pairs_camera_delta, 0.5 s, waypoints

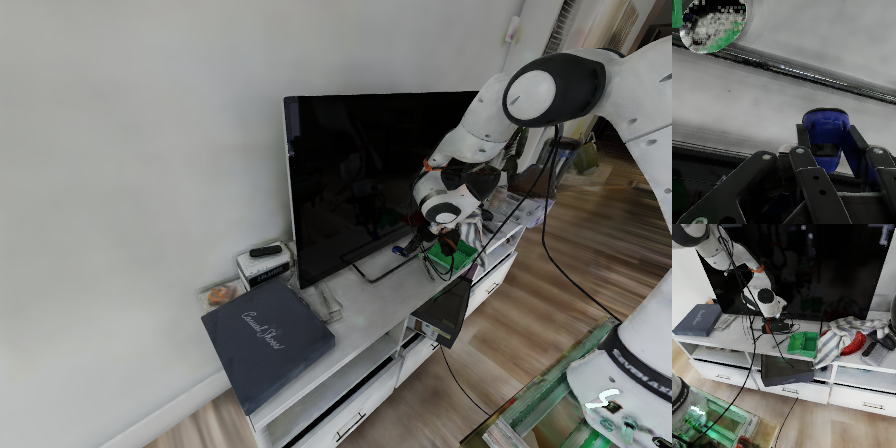R 276 108 988, -41 60 69, -56 42 -71, 30. Camera 670, 3 -85 -53

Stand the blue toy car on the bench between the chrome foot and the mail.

position x=-127 y=+77 z=-133 rotation rx=-0.1 ry=-0.3 rz=+0.2 grip=-30
